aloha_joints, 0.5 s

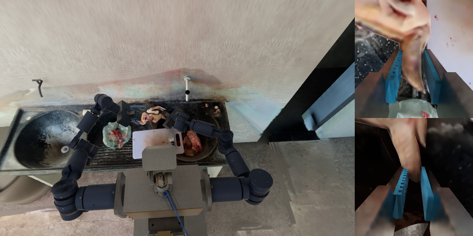R joints 166 -100 -3 50 62 -49 -166, 597 -18 -13, 45 35 -82, 77 -61 17, 13. L joints -146 -83 132 -66 -68 88 44, 533 184 75, -3 -57 -82, -99 -9 10, 21. Camera -185 -44 1234, 53 -3 -85, -6 -100 0
[-2.552, -1.450, 2.297, -1.144, -1.186, 1.528, 0.770, 0.23, 2.889, -1.744, -0.059, 0.865, 1.081, -0.851, -2.892, 0.14]

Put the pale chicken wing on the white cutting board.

[-2.493, -1.514, 2.301, -1.164, -1.237, 1.710, 0.896, 0.00, 2.889, -1.744, -0.059, 0.865, 1.081, -0.851, -2.892, 0.00]
